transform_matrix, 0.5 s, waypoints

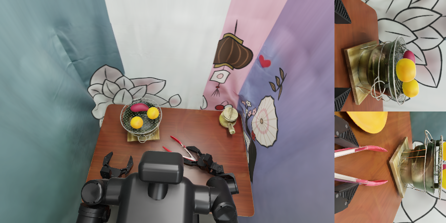R 323 -130 25, 48 80 -37, 86 -51 2, 68. L 262 239 128, 95 -13 -27, -14 -99 -1, 108. Camera -111 -27 1261, 51 2 -86, 7 -100 2
right matrix: 0.173 0.862 0.477 0.323 0.327 -0.507 0.797 -0.130 0.929 0.018 -0.369 0.025; gripper: 0.068
left matrix: 0.268 -0.138 0.953 0.262 -0.048 -0.990 -0.130 0.239 0.962 -0.011 -0.272 0.128; gripper: 0.108

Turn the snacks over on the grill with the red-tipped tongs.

right matrix: 0.171 0.861 0.480 0.325 0.324 -0.509 0.798 -0.129 0.931 0.019 -0.365 0.023; gripper: 0.070
